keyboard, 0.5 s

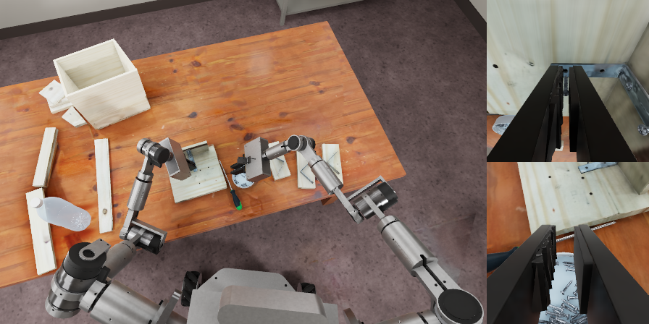R -18 1088 417, -67 75 -3, -5 0 100, 14. L -195 1121 443, 35 93 14, -38 0 92, 5. Camera 1172, 1 92 38, 100 -1 0

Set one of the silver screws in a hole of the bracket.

R> x1 L> f1 w1 x3
